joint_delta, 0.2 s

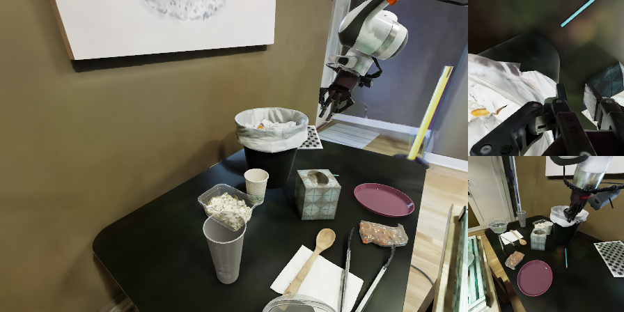R joints -27 9 -1 -124 32 136 -140, 540 -223 284, 28 26 -93, -96 8 -27, 26. Camera 209 603 553, 63 -63 -46, -72 -69 -3

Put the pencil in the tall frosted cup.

R444540476452651534456501
